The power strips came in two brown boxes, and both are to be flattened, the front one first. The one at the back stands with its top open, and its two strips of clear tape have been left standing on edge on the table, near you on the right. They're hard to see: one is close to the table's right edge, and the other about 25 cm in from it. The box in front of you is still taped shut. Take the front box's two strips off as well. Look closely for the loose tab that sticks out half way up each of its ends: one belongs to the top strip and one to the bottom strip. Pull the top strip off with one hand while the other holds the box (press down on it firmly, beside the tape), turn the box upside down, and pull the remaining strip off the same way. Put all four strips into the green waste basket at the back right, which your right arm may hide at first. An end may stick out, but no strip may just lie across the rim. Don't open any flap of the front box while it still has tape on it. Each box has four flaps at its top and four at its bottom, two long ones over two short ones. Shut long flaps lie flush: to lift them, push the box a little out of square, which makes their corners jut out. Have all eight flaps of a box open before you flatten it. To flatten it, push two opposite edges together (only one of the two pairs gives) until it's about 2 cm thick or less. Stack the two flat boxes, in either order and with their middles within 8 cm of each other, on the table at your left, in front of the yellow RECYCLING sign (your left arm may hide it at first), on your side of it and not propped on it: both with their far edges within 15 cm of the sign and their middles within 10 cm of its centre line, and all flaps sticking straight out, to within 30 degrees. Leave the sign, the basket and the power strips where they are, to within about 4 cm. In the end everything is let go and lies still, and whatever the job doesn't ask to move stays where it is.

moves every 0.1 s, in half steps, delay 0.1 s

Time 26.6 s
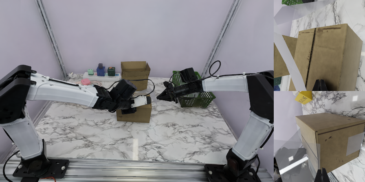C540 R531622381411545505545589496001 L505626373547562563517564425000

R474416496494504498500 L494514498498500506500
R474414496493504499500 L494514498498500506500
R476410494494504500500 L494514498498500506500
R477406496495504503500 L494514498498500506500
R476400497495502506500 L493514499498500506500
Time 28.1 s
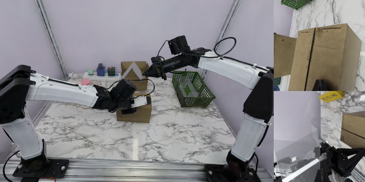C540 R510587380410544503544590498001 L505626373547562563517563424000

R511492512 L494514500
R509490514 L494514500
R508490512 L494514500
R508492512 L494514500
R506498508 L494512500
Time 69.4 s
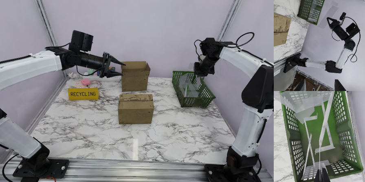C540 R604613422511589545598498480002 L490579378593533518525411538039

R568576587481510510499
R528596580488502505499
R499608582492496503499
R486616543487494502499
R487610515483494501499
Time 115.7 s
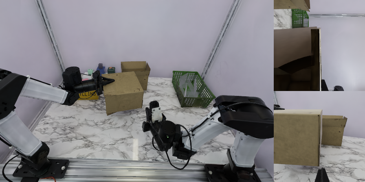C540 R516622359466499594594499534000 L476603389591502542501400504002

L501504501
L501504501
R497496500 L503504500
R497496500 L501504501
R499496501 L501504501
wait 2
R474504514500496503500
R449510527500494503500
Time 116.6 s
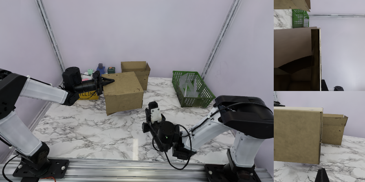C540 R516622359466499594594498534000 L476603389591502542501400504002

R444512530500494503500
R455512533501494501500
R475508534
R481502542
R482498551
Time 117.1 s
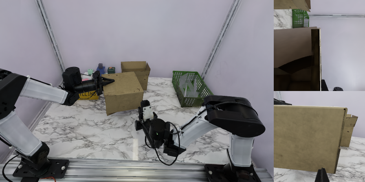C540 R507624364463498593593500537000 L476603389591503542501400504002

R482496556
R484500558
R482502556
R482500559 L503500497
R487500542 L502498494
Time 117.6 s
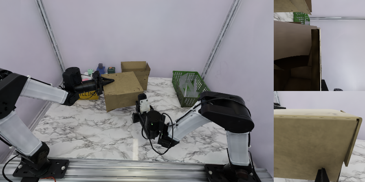C540 R504623374463498593593501537000 L475604391589503545501400505002

R493500526 L504498493
R504486501 L504498493
R513468488 L504498493
R520450478 L504496493
R529430473 L502498494
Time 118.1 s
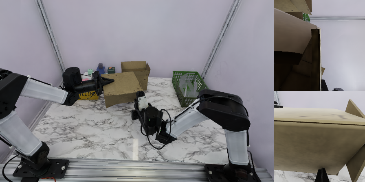C540 R503623376462500593593498538000 L475604390590503544501400505002

R550434483 L503498497
R569450497
R586468515
R586474520 L499498504
R579458525 L498496506
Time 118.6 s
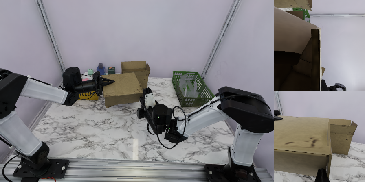C540 R510616373461500592592499539000 L476604389591503541501400505002

R574444522 L498496506
R553452515 L498496506
R536470508 L499496504
R527492476 L499496504
R527508454 L499496504
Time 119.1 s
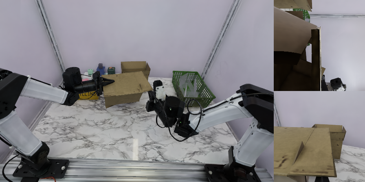C540 R520608377462498593593501538000 L476604389591503542501400505002

R530506441 L499496504
R525494453 L499496504
R529490464 L500496503
R534494474501508501500 L499496501
R532498473500508500500 L499496501
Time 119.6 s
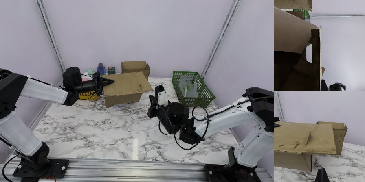C540 R521609368459499591591500541000 L476604389591504542501400505002

R529496473501506501500
R528494477501506501500 L499496501
R529498480500506500500 L499496501
R527498481501506501500 L499496501
R527498481501506501500
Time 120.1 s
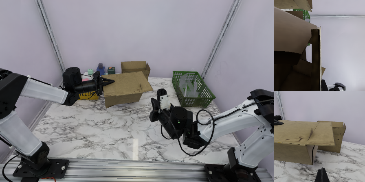C540 R522609363459499591591500541000 L476604389591504542501400505002

R527500484500506500500
R525498490501506501500
R522494496501506501500
R521498497501506501500
R521498497501506501500
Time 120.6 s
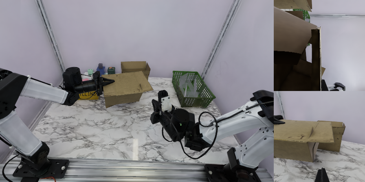C540 R523609361460499592592499540000 L476604390591503542501400505002

R520498499
R517496499
R511492499
R506492500
R501496499
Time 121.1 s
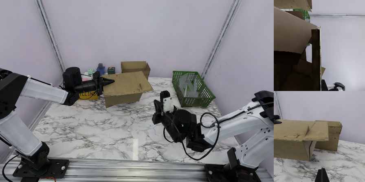C540 R526609361462499593593500538000 L476604390591503542501400505002

hold
hold
hold
hold
R505496488502506483514 L504498490547504520498
R511490475504512469507 L505498483592510538498
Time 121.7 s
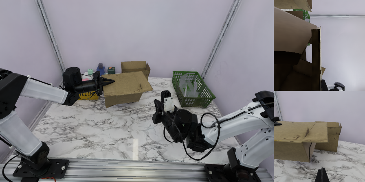C540 R526608361463498593593500537002 L476604390591503542503400502002

R509476463508512464508 L507498474631512554498
R506462460509512465500 L507498468650516560498
R502456462509512468507 L508498461661518562498
R499452462508512470505 L509500454667520562498
R500452460508512470508 L508504451669520559498
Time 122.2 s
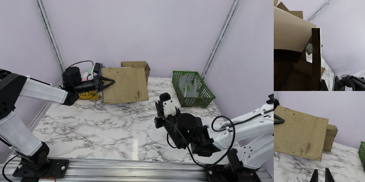C540 R526602352465499594592483534013 L477602387592501538530436429002

R500454460507512468505 L508510448671520558498
R502454462508514467507 L509514447672520556498
R502454462508512467500 L509518444671520555498
R495452458506506481507 L509522441672520550498
R484448454502500494505 L508528440670520549498
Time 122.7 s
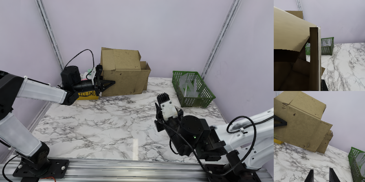C540 R525593342468499595590469530023 L478598382596497529527537411002

R480462477497500513500 L506532442669520545498
R476476503492502525500 L506534442667518544498
R476492524488504532500 L505532446641518534498
R471502533485504538500 L504534450614516528498
R467508535486504533500 L503536460569512518498
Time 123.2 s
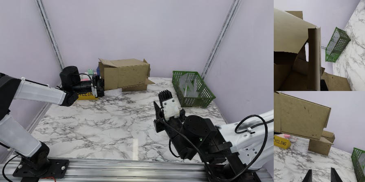C540 R523588340469497595594483530026 L480598376598497518506598481002

R464510535488502529500 L501538469536508513498
R469508523493500520500 L500538473510506509498
R474504514495498512500 L498538475498506509498
R478504507496496507500 L497538476492506506498
R481500507498496506500 L497538476488506505498
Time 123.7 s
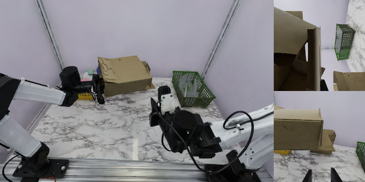C540 R521589344473498596596494527026 L480598374599498516502600502002

R482500505497496503500 L499536480485506505498
R482500505 L501522487489504504498
R483500504 L502510494493502502498
R487504502 L500506497
R495506503 L499504499
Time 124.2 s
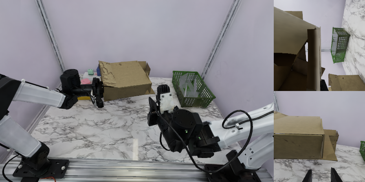C540 R518588344471498596596498529026 L480602372599500514500600498002

R499506501
hold
hold
hold
hold
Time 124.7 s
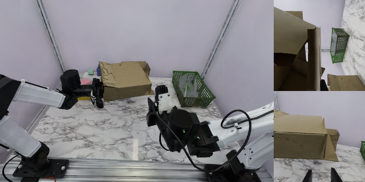C540 R518589345470499595595496530026 L480603371599501513500600497002

R491498519499496507500
R484498539498494511500
R485500559498498514495
R489500567498502514495
R491496543499500513500
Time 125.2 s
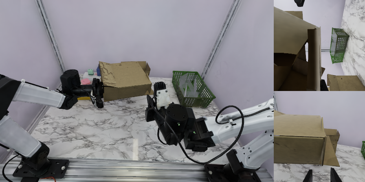C540 R517591353472499596596498528022 L480603371599501513500600496002

R491490519501498511500
R494486500501496511500
R493486493501496511500
R494488495501496508479
R496488496501498508479
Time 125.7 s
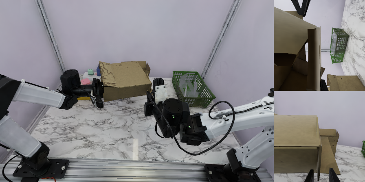C540 R517591357473499596596500527010 L480603371599501513500600496002

R497490495502498507490
R498490496500498506500
R498492496
R500494497
R507494507512498460499 L500504503
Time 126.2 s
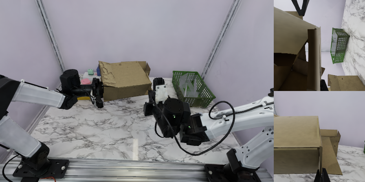C540 R517591356472499596596502528002 L480602371599500513500600497002

R514492515526496416499 L500504503
R521488521533496390499 L500504503
R524488527534494380499 L502504504
R526488525532494379499 L500506506
R526490525532494379499 L499508507
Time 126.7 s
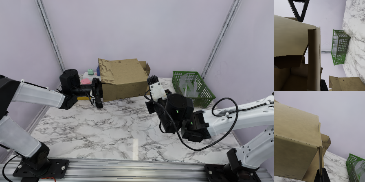C540 R520586360472498596587457524002 L480601370599499511501600498002

R523490523531494378499 L499508507496496502498
R520488523531494378499 L499508507
R516486522529494379499 L500508506
R511484523529494379499 L499508507
R506480524529496379499 L500506506
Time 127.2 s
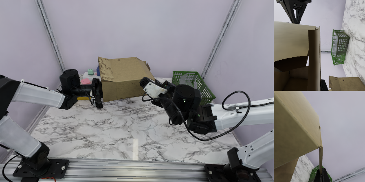C540 R525580365471499596546412512002 L480602370599500511500600498002

R503478524529496379499 L500504506
R500474521526496395499 L500504506
R498472520523498411499 L499504507
R497484513514498435499 L499502507
R499492507509498457499 L500502503
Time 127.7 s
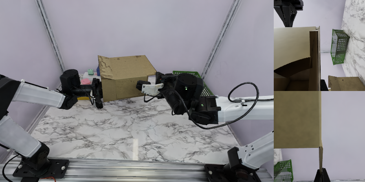C540 R525573369471500596495400498002 L480602371599500512500600498002

R499500504504498474499
R500504503500498484499
R500506503501498487499
R500506503501498490499
R499506501499498492499
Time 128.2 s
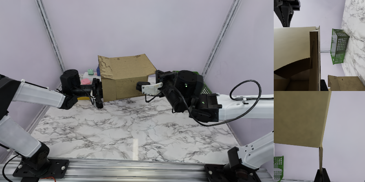C540 R525573370471501596487401497002 L480602371599500512500600497002

R500504500
R499504499
R499504499
L500496500
L500494500
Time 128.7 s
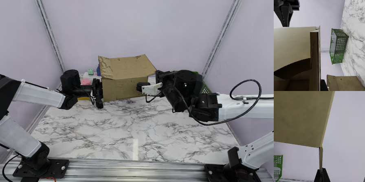C540 R525573370471502596484401497002 L480603371599501513500600496002

L500496500
L500494500
L500494500
R497500497501498501523 L500496500
R497500497501498501523 L500494500
R499500499501498501519 L500496500
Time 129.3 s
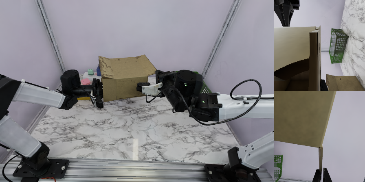C540 R524573370469502595483402496023 L480603373599501516500600492002

R506500500 L502496489508508499498
R509500502500506503500 L503494484511510499498
R510500504500506503500 L503494484511510499498
R524502479500510503500 L503494487510510501498
R537504455499514501500 L502494489510508501498
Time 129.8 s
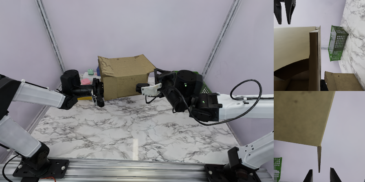C540 R524573369468502595483402496024 L480603372599501516500600493002

R535506430493508520500 L501494493508506499498
R528504420485500538500 L501494496506502500498
R529514449472498571496 L500496500
R528526477461498596500
R530536500450500614492 L500496503
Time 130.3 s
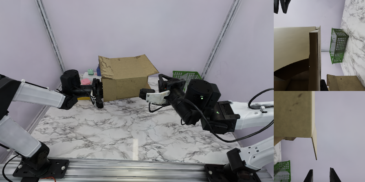C540 R527572355463500593510401504020 L480603371599501513500600496002

R526538504445498625495
R523536504443496631492
R522532506443492634495
R520532504443490637494
R520530504443490637500
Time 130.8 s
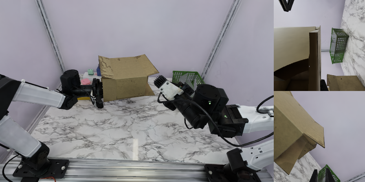C540 R532577355460500592573439531009 L480603371599501513500600496002

R508548497436486633491
R498564493428482626495
R496552499419478628500
R498534506410474629500
R501514511405472632500
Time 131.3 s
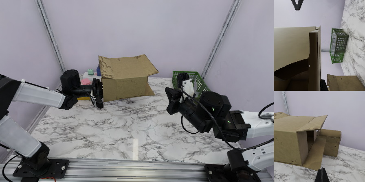C540 R533585354452502588587511547000 L480603371599501513500600496002

R501510508402468632500
R496516504400460625500
R489522501401454621500
R483522498406442606500
R477514493415434599500
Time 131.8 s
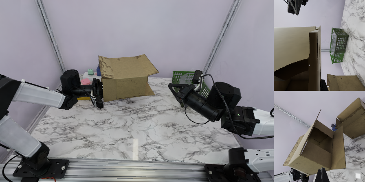C540 R535583358435501576532591526000 L480603371599501514500600496002

R470516516432430574500
R467522537446430551500
R462530573462438528500
R460528590472444513500
R464496577488454511500
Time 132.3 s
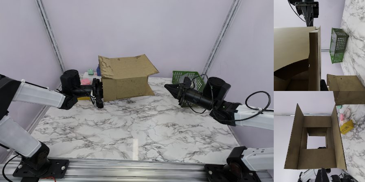C540 R534595373417507556502600491000 L480603371599501514500600496002

R467464562502464513500
R479462527506476511500
R488472508506484508500
R494480500504490504500
R499484504503496503500
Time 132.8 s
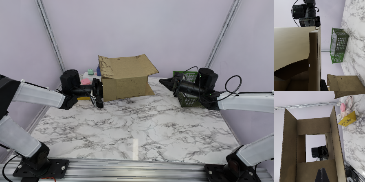C540 R530592379410503543499600491000 L480603371599501513500600496002

R501486508
R501486511
R501490511
R501496508
R500504506
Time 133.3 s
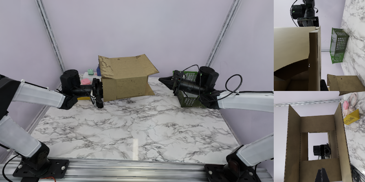C540 R529590379409502542498600492000 L480603371599501513500600496002

R500504503
hold
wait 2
R472498513
R446496525
R437496532
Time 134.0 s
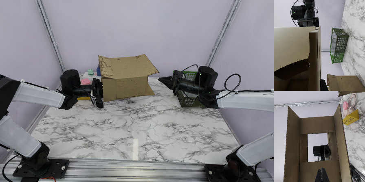C540 R528590381409502542498600492000 L480603371599501513500600496002

R423498530
R423498530
R432494531501506501500
R435496525501508501500
R437498519501508501500
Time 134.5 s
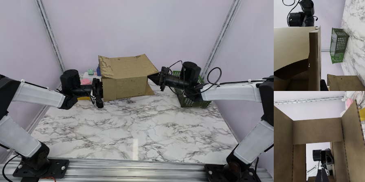C540 R512590387408502539499600492000 L480602371599501513500600496002

R432496517501508501500
R426496514500506500500
R450500512500508500500
R475504507499508499500
R492510525497508497500
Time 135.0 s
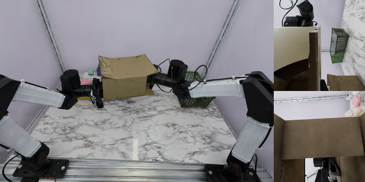C540 R500588388408500540497600494000 L480602371599501513500600496002

R491510543497506497500
R491510553497506497500
R495514551496504496500
R510518541494504495500
R518516532494502495500
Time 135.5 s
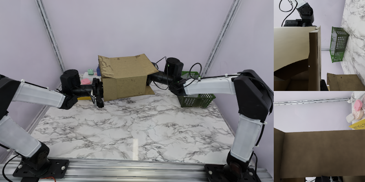C540 R498588395408499540496600494000 L480603372599501516500600496002

R530516535496504496500 L501500493
R541516539496504496500 L501500493
R541516550496504496500 L499500492500506500498
R539516556496504496500 L501500493503506500498
R525516559496502496500 L501500493
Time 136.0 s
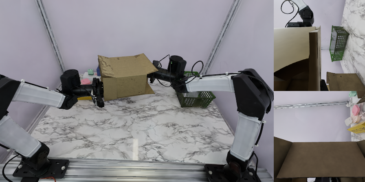C540 R505588403409499542496600494000 L480603372599501515500600495002

R512516559496500496500
R502516540496498496500
R498516520496498496500
R523518486493500496500
R547516462493500496500
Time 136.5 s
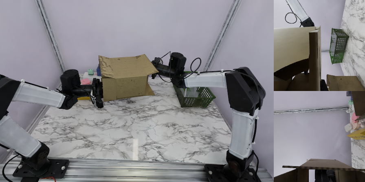C540 R506588410409499542496600495000 L480603371599501513500600495002

R561518450493500496500 L499500504
R574500437 L499500504
R572472433506500502500 L499502507
R568468432509498505500 L499502507
R548474446507498504500 L499504507
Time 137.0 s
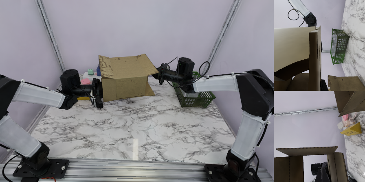C540 R519593402410504544499599489000 L480602371599500512500600497002

R540484455506496502500 L499504507
R532492461 L500504506
R534500461 L499504504
R530496460 L500504503
R529492464 L500504503
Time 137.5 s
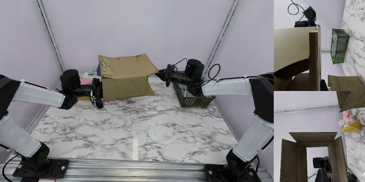C540 R525592397410502543498600491000 L480602371599500513500600497002

R523492467
R522496469
R521498470
R521500470
R518498473
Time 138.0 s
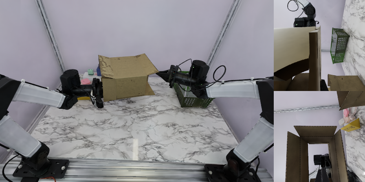C540 R528591395410502543498600491000 L480602371599500513500600497002

R513498477
R510498480
R507500483
R507500483
R507500483
R507500483
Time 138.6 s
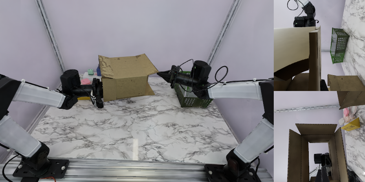C540 R529591393409502542498600491000 L480602371599501513500600497002

R506498487
R504496493
hold
R500506500
R500506500
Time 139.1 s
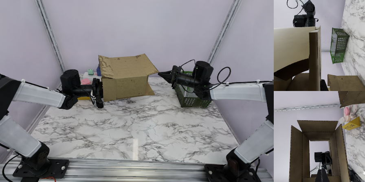C540 R530590392409501542497600492000 L480602371599501513500600497002

hold
hold
hold
R503512497508500499500 L498500509448496492498
R507522493517500502500 L495500517400492483498
R509542490518500500500 L493500526360488475498
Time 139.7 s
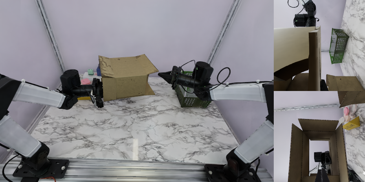C540 R531592391409500542497600494000 L480603372599500514502598482002

R511552491518500497500 L492498530341484472498
R510560495517500496500 L492496533333484465498
R508566497514500496500 L491494537329482461498
R508570497514500496500 L491492540326482458498
R508568494514500496500 L488490543327480454498
